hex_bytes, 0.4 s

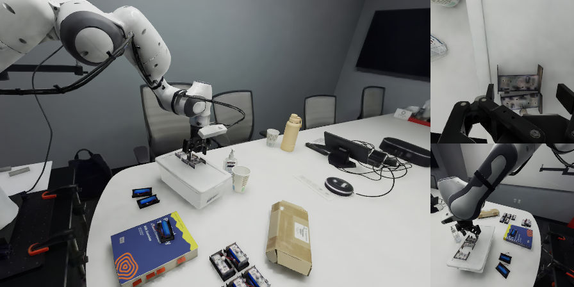R -46 503 851, -2 100 -2, -73 -2 -68, 88. Camera 664, 4 45 89, 100 -8 0

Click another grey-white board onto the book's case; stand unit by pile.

7FD8038A6800800800000
